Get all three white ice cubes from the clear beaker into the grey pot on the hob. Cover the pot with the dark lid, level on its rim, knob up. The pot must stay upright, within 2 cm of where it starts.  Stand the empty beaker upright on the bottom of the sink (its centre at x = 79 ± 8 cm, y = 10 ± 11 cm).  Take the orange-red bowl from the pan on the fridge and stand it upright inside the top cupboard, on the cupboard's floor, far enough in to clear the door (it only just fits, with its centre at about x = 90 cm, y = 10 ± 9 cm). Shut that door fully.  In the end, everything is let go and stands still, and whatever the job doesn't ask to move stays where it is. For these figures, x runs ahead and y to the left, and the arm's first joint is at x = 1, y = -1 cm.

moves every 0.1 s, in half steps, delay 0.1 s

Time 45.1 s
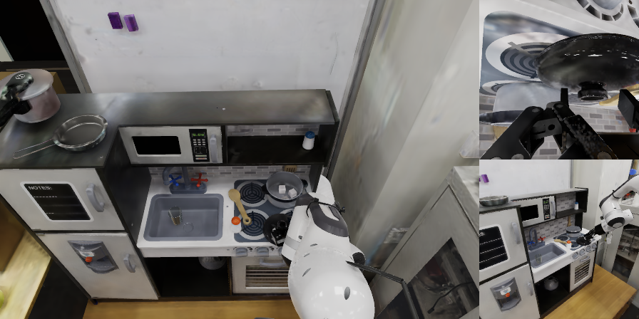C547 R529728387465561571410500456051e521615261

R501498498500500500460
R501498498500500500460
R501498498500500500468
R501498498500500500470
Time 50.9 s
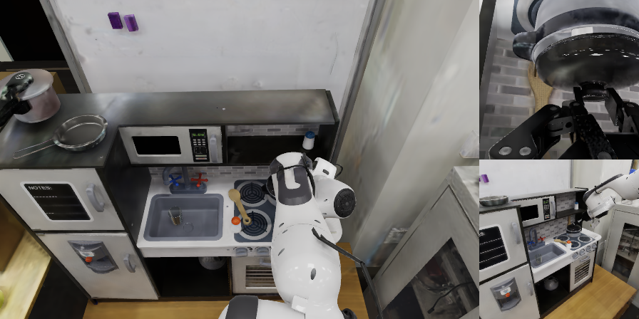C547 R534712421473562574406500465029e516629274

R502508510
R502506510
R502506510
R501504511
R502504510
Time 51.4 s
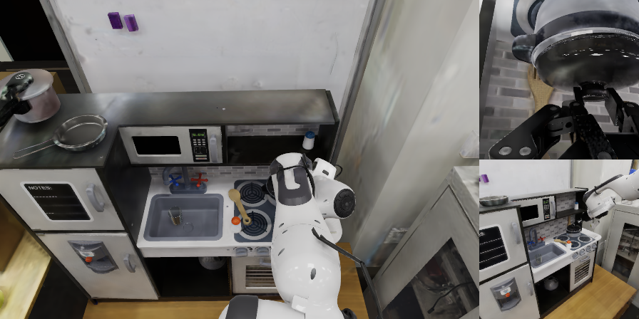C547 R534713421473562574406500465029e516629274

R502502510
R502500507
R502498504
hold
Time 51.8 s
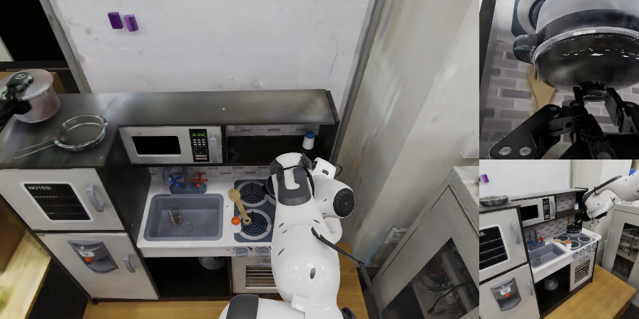C547 R535713423473561574406500466029e516630275

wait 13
R498502496
R499504494
R498506493
R498506493
R498508493
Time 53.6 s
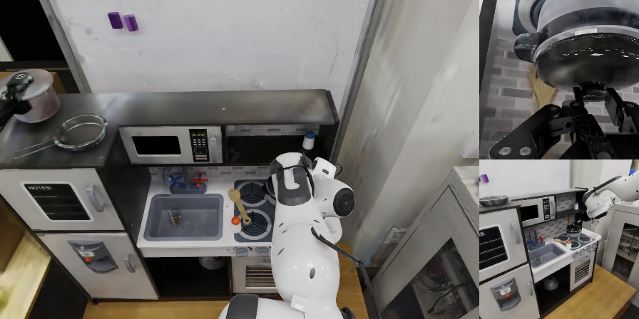C547 R535713423473561574406500466029e516631275

R498508493
R499508494
R499508494
R499508494
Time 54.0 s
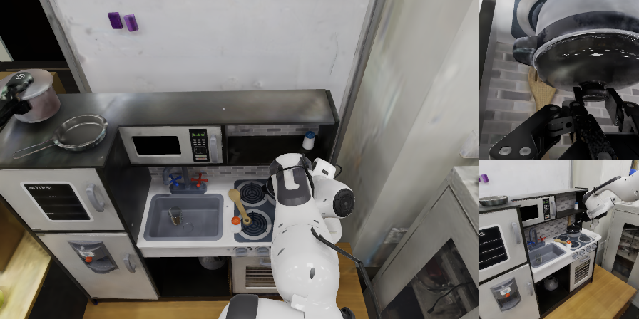C547 R534714422473562574406500466029e516631275

R499510494
R499510494
R499508494
R499508494
R499508494
R499508494
R499508494
R499508494
R499508494
R501508496
R501508496
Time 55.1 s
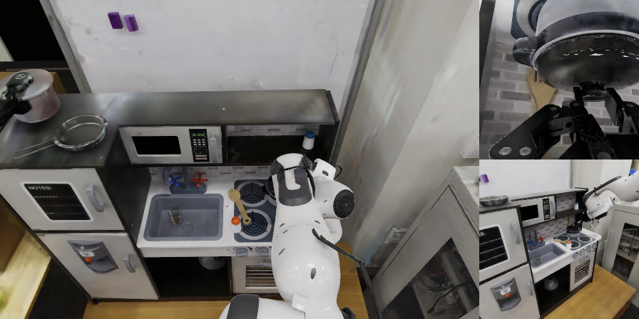C547 R534714422473561574406500465029e517631275

R501508496
R500506497
R501504498
R501504498500500500520
R501504498500500500520
R501504498500500500520
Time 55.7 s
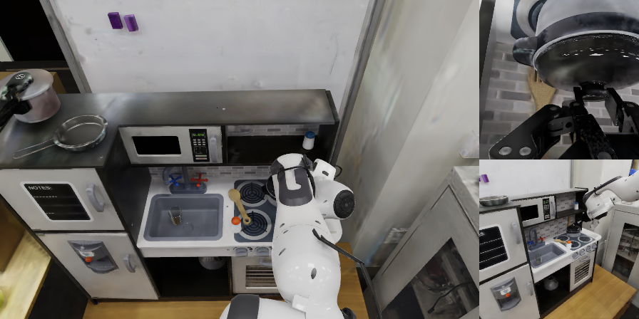C547 R534715422473561574406500465036e517631275

R500496503500500500513
R501492506
R501492506
R501492506
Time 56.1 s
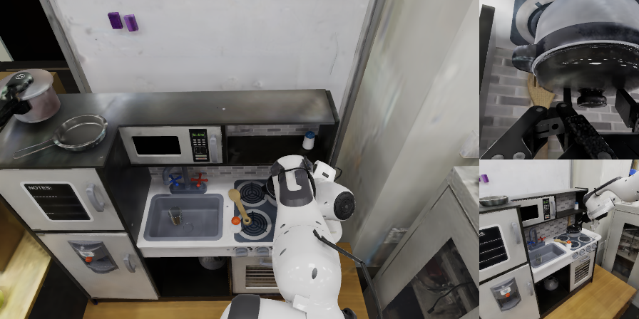C547 R535715421473562574406500465049e517630275

R501492506
R501492506
R501492506
R501492506
R501492506
R514462465
R526434425
R540408385
R543390354
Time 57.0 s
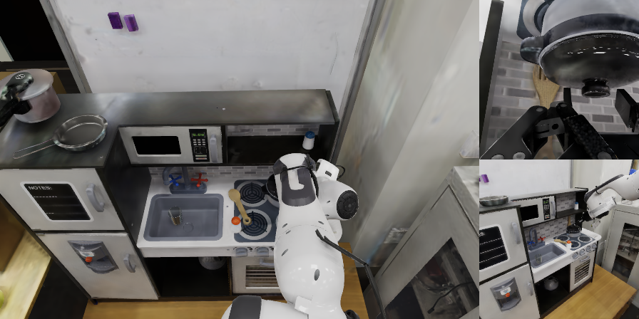C547 R539709418474561575406502466049e517625271

R524416374
R501450405
R484486438
R477508462
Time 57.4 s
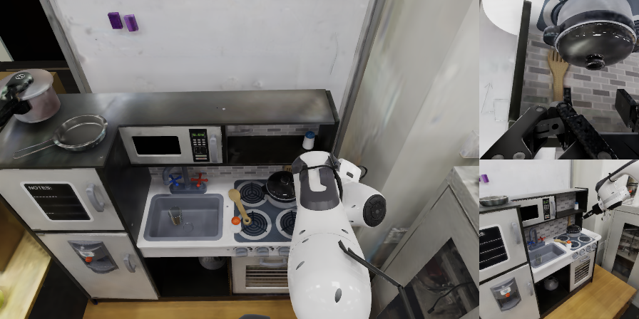C547 R544697406474561575406502466049e518614262

R479514475
R487510481
R494502485
R499494492
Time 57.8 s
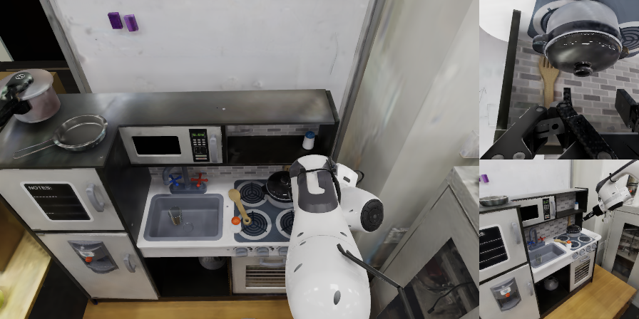C547 R542700403473562574406500465049e517612260

R501492496
R501492498
hold
hold
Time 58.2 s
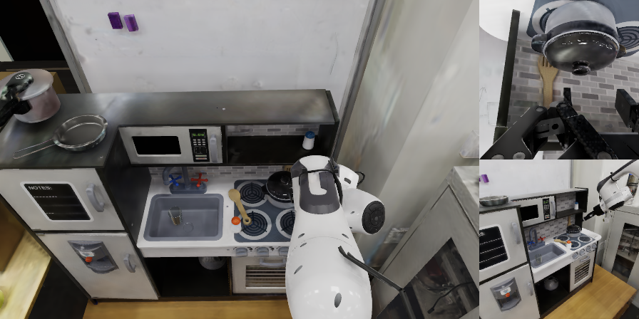C547 R542698402473561574406500465049e517611259

R499504502
R500504503
R500504503
hold
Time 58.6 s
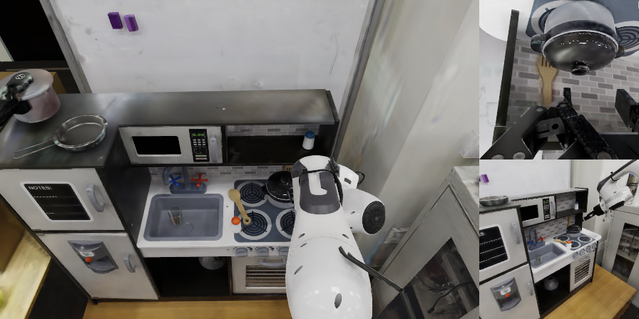C547 R541699402472562574406500465049e517611259

hold
hold
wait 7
R502498504
R502498504
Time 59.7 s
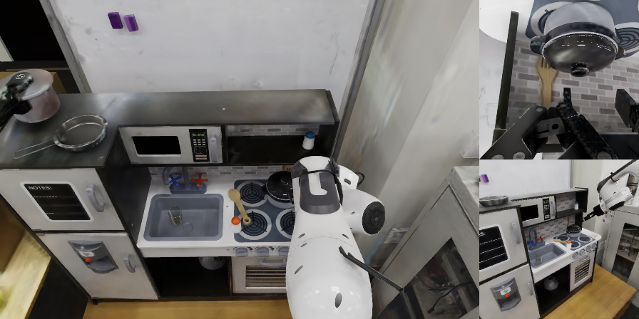C547 R541699402472562574406500465049e517611259

done
